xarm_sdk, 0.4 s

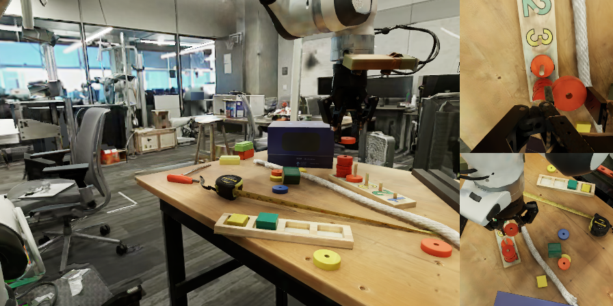R 699 41 120, 2 -1 -100, -86 50 -2, 36. Camera 63 -305 233, 62 75 -21, 77 -64 -2
arm.set_servo_cartesian([699.4, 40.6, 120.2, -178.8, 0.2, -120.3])
arm.set_gripper_position(368)

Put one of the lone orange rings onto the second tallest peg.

arm.set_servo_cartesian([719.8, 25.6, 70.6, -180.2, -0.2, -113.8])
arm.set_gripper_position(0)
